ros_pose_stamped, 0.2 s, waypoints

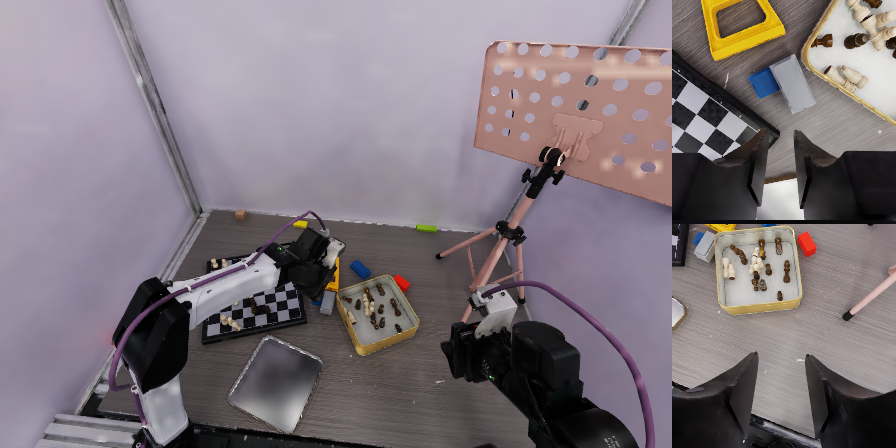R 183 -239 266, 80 29 -52, 34 -94 0, 45. L 361 54 114, 46 -29 -84, -52 -86 1, 24. Camera -89 -22 828, 71 5 -71, 9 -100 3
right_pose: {position: {x: 0.1830, y: -0.2390, z: 0.2665}, orientation: {x: -0.859, y: -0.152, z: -0.481, w: 0.086}}
right_gripper: {position: 0.0447}
left_pose: {position: {x: 0.3610, y: 0.0540, z: 0.1142}, orientation: {x: 0.925, y: -0.255, z: 0.268, w: 0.080}}
left_gripper: {position: 0.0240}

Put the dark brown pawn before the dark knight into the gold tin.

right_pose: {position: {x: 0.1828, y: -0.2392, z: 0.2663}, orientation: {x: -0.859, y: -0.152, z: -0.481, w: 0.086}}
right_gripper: {position: 0.0452}
left_pose: {position: {x: 0.3508, y: 0.1005, z: 0.1136}, orientation: {x: 0.937, y: -0.199, z: 0.281, w: 0.062}}
left_gripper: {position: 0.0236}
